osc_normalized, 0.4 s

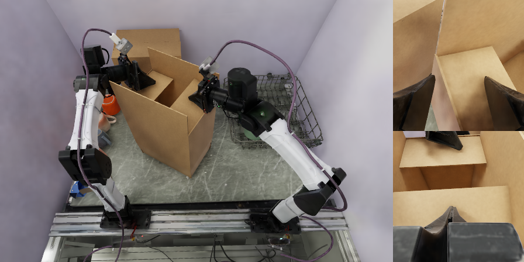R 307 38 423, 52 83 -19, 85 -53 0, 0. L 439 210 383, 56 -80 -23, -75 -60 27, 72. Camera -178 9 956, 55 2 -83, 3 -100 0

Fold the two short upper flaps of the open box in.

[0.000, 0.007, -0.062, -0.025, 0.014, -0.003, 1.00, -0.008, -0.010, 0.001, 0.009, -0.007, -0.006, -0.55]
